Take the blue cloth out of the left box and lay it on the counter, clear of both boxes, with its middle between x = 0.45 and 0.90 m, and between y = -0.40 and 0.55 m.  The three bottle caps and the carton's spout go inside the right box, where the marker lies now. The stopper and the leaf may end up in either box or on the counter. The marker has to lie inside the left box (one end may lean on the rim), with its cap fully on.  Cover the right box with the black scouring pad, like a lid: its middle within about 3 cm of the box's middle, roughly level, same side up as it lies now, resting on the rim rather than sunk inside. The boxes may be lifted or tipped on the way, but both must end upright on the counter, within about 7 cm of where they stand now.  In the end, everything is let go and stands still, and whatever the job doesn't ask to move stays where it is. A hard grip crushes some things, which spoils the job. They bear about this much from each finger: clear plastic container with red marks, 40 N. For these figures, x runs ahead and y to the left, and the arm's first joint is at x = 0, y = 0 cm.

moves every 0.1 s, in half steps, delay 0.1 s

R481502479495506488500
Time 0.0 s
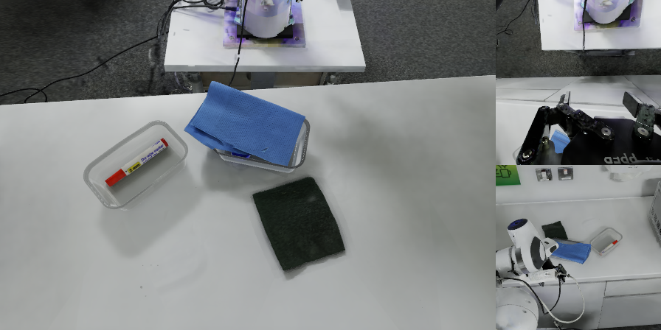C564 R518605396473596511596527499087e524520506

R462504458491512478500
R443506438489516468491
R431506429488518462491
R443504438491516466493
R445502434490516464495
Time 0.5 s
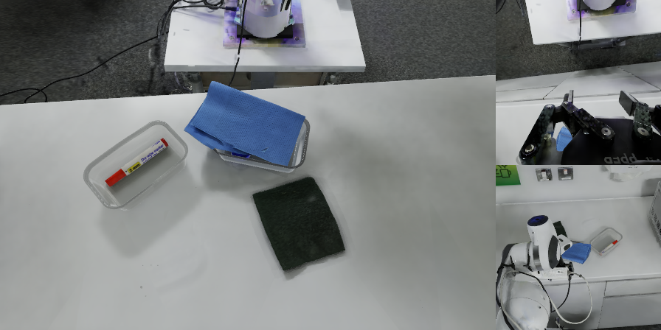C564 R510606389487599507598514490077e523518502

R447502428488516464495
R453500436491514468495
R447500432491514466495
R443500428488516464500
R447500434489514468500
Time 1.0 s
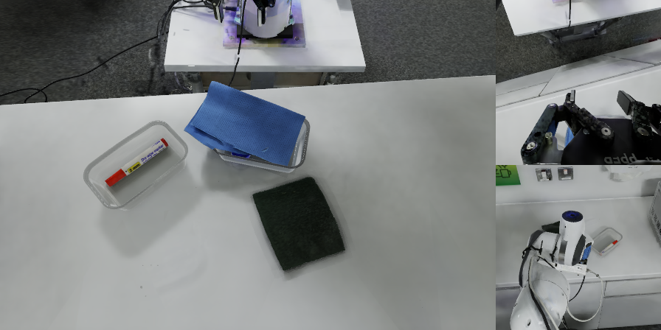C564 R501607378507600500598493479070e520513493

R441502431489514468495
R439502427489516466495
R445502432489514470500
R441502429489514470500
R439502423489514468500
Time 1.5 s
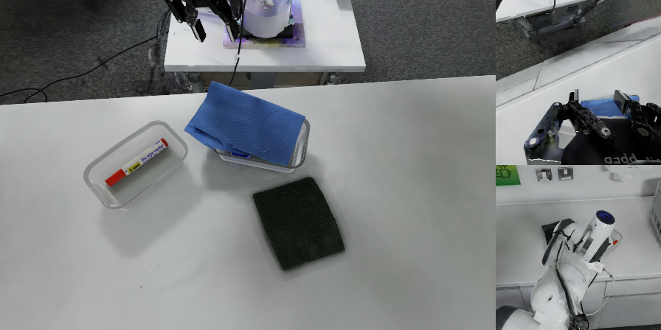C564 R491607368527596490591472470063e516509481

R447502428489512472500
R443504428489512472491
R447504432491512472491
R451502436491510474493
R462500450493506478500
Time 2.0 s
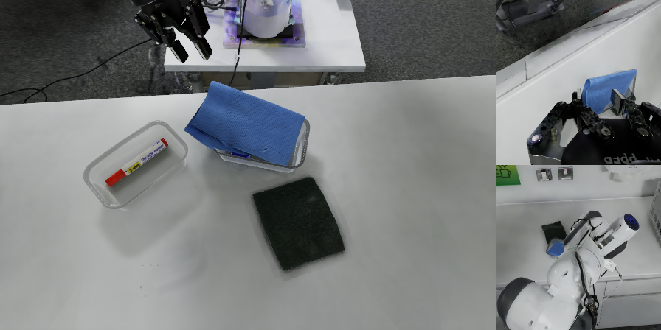C564 R481608357542588479581453464053e511507468

R468498457495504480500
R476496463495502482500
R479494469497502484500
R483494473497502486500
R485494477497502488500
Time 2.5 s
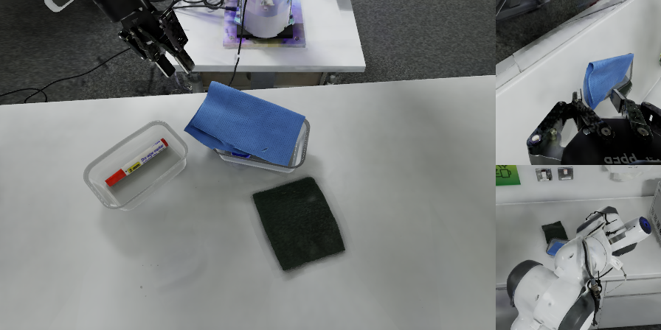C564 R475609351549583474574444462054e509507457

R487494479495500488500
R487494481495500488500
R487494481496500490500
R489494484498500492500
R493494488498498494500
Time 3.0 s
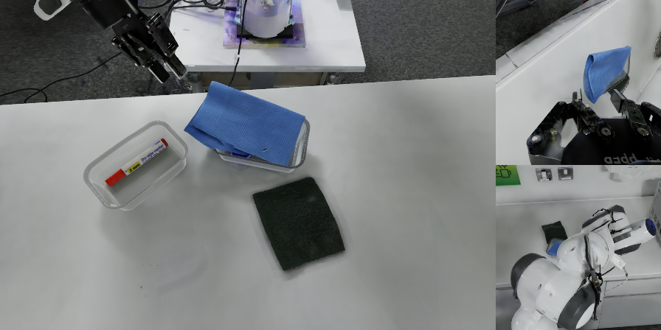C564 R473609348552580471570440461054e508508452

R498492492500498494500
R500492496
R500492496
R500492496
R500494496
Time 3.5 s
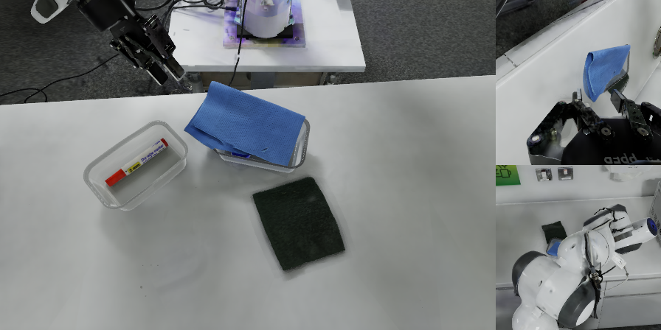C564 R472609347554579471569439461054e508508450

R500496498
hold
hold
hold
hold
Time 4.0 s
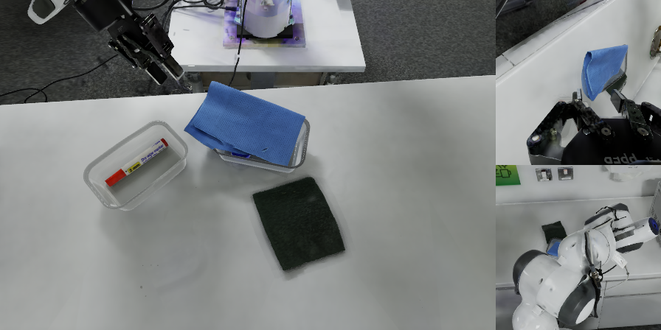C564 R472608347555579471569438462054e508509448

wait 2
R508522500494500490500
R518542497487500481500
R526568499483500471500
R528590503482498465500
R532592501485498467500
R532588497487500473500
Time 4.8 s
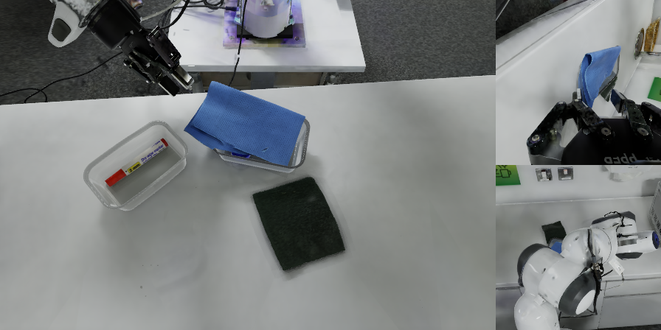C564 R477615345566566464558425469054e507510441

R543570484493500482500
R559548475498500490500
R557522475
R551502480
R534480491
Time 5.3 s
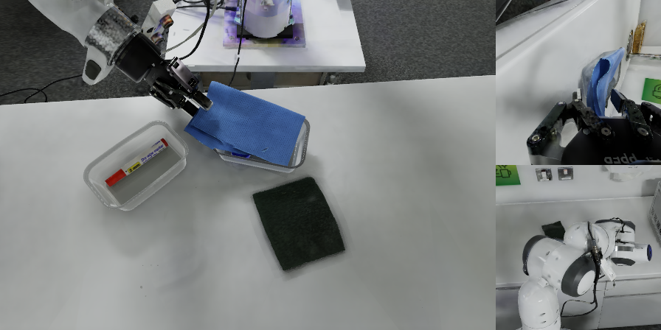C564 R485626341574557463550418473054e507514430

R518464497
R514446497500506502500
R514434499502506504500
R518434501504506504460
R522438503504504506460
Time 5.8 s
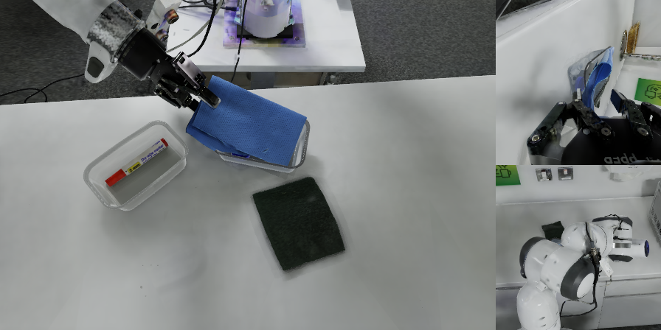C564 R489619338575554462549416475052e508513433

R520446505506504506460
R518452507506504506460
R516454509506504506467
R514454509506504508477
R514434509506504508486
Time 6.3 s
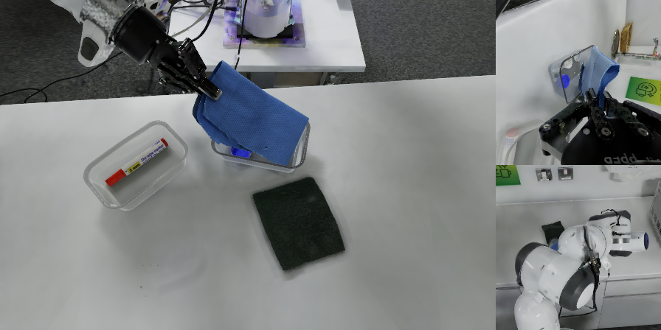C564 R492608337575554461548416476012e508510441

R514412507506504508490
R514396505506504508490
R514386505506504508490
R512398507506502506490
R513414511506502506490
